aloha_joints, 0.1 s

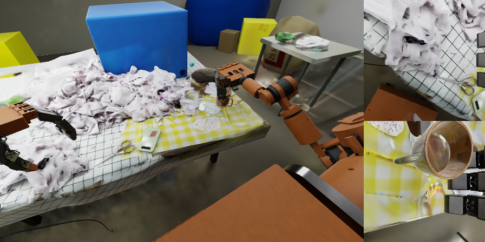R joints 120 -41 -92 -98 19 44 17, 604 -576 118, -16 1 -99, -41 91 7, 48, tips -130 -45 138, -167 -120 126, -131 -139 129, -97 -155 116. L joints -138 -48 -60 83 -113 -52 -130, 560 240 189, -30 13 -94, 92 -23 -33, 110, tips -133 42 141, -203 167 114, -178 196 111, -148 221 102. Torso joints 444. Base. Head -29 43. Camera 75 -27 611, 64 -35 -68, -49 -87 -2
[-2.414, -0.835, -1.040, 1.455, -1.971, -0.912, -2.265, 0.91, -0.133, 0.042, 0.141, -0.203, 0.167, 0.114, -0.178, 0.196, 0.111, -0.148, 0.221, 0.102, 2.095, -0.713, -1.613, -1.718, 0.327, 0.763, 0.290, 0.42, -0.130, -0.045, 0.138, -0.167, -0.120, 0.126, -0.131, -0.139, 0.129, -0.097, -0.155, 0.116, 0.444, 0.000, 0.000, 0.000, -0.507, 0.750]

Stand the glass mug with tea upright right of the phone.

[-2.414, -0.835, -1.040, 1.455, -1.971, -0.912, -2.265, 0.90, -0.132, 0.041, 0.141, -0.203, 0.167, 0.114, -0.178, 0.197, 0.110, -0.148, 0.221, 0.103, 2.107, -0.709, -1.665, -1.764, 0.364, 0.762, 0.302, 0.41, -0.130, -0.045, 0.139, -0.167, -0.120, 0.126, -0.131, -0.139, 0.130, -0.097, -0.155, 0.116, 0.444, 0.000, 0.000, 0.000, -0.505, 0.749]
